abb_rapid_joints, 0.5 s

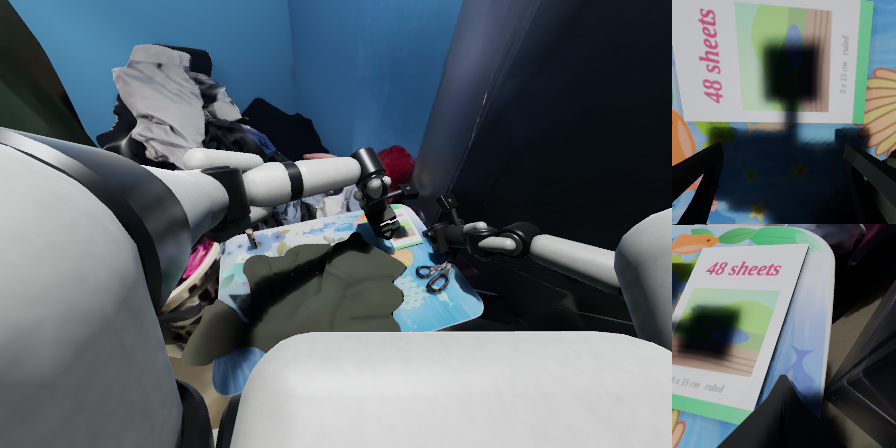R joints -16 68 -38 -113 61 18 -1, 513 -209 13, 62 42 -66, 45 -88 -14, 0. L joints -56 11 -67 -80 33 55 -26, 517 -79 42, 11 -34 -93, -96 -29 -1, 80. Torso joints 360. Base. Camera 63 59 539, 68 -1 -73, 0 -100 1
T_ROB_R: MoveAbsJ [-15.6,68.1,-38.4,-113.1,60.8,18.0,-0.6], vmax, fine, tool0;
T_ROB_R: g_MoveTo 0.0;
T_ROB_L: MoveAbsJ [-55.7,11.3,-67.2,-80.2,32.7,55.2,-25.8], vmax, fine, tool0;
T_ROB_L: g_MoveTo 79.8;
Set_torso [360.0];
Set_base [0.0,0.0,0.0];

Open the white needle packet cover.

T_ROB_R: MoveAbsJ [-15.6,67.9,-38.4,-113.2,60.8,18.2,-0.5], vmax, fine, tool0;
T_ROB_L: MoveAbsJ [-54.2,9.3,-67.8,-76.4,30.7,53.4,-27.0], vmax, fine, tool0;
T_ROB_L: g_MoveTo 80.5;
